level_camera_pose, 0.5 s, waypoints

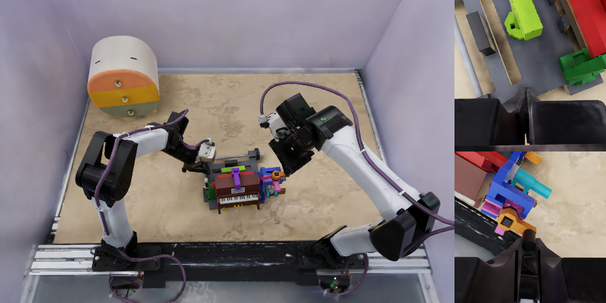R 175 760 369, -20 96 17, 78 5 62, 16. L -62 926 440, 79 58 -19, -22 -3 -98, 0. Camera 966, 0 87 49, 100 0 0
R544690342480596517578505562016 L484732360579558481478497402000

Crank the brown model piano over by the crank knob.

R542689338480596517578505562000 L481738359573565480481492402000
